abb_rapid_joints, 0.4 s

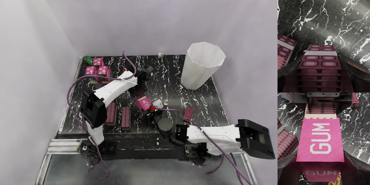R joints 77 77 33 34 46 7, 196 24 189, 86 50 -12, 51 -86 0, 54. L joints -42 107 98 -72 -23 -69, 307 88 151, 34 21 -92, 51 -86 -1, 48. Camera -103 45 850, 51 4 -86, 3 -100 -2
T_ROB_R: MoveAbsJ [77.2,76.6,32.5,33.9,46.2,7.5], vmax, fine, tool0;
T_ROB_R: g_MoveTo 53.6;
T_ROB_L: MoveAbsJ [-42.1,107.4,98.0,-72.2,-22.5,-69.5], vmax, fine, tool0;
T_ROB_L: g_MoveTo 48.2;

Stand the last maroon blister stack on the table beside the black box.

T_ROB_R: MoveAbsJ [77.5,76.8,32.5,33.9,46.4,7.5], vmax, fine, tool0;
T_ROB_R: g_MoveTo 13.0;
T_ROB_L: MoveAbsJ [-44.5,105.5,97.4,-70.5,-34.9,-72.9], vmax, fine, tool0;
T_ROB_L: g_MoveTo 3.9;
